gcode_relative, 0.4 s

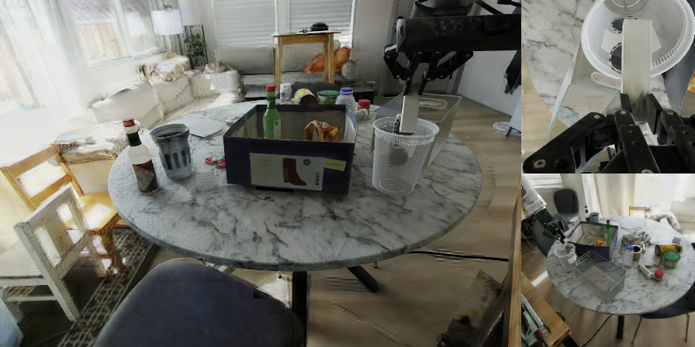R 376 -22 211, 19 -45 -87, 93 38 1, 20. Camera 245 569 339, 59 -64 -49, -76 -65 -6

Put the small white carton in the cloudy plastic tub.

G91 G1 X-2.4 Y5.9 Z-47.0 A0.1 B0.2 C0.1 S0.0
